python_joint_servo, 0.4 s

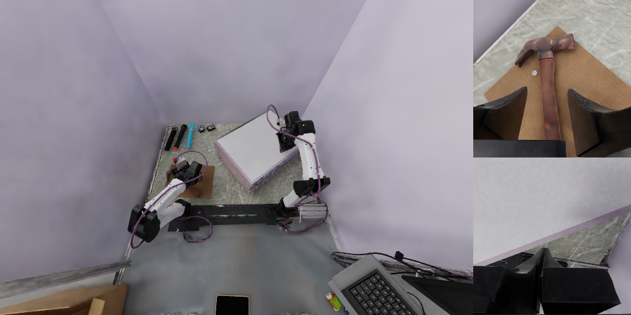R joints 7 93 113 -91 -2 -4, 287 -267 280, 33 7 -94, 21 -98 0, 0. L joints -25 57 32 -39 -58 -48, 221 343 110, 57 66 -48, 68 -71 -18, 54. Camera -170 18 977, 51 -3 -86, -2 -100 3
right.servo_j([0.124, 1.624, 1.970, -1.585, -0.028, -0.073])
right.gripper.move(0.000)
left.servo_j([-0.440, 0.990, 0.557, -0.689, -1.014, -0.838])
left.gripper.move(0.054)

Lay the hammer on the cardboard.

left.servo_j([-0.450, 0.979, 0.601, -0.732, -1.089, -0.806])
left.gripper.move(0.055)
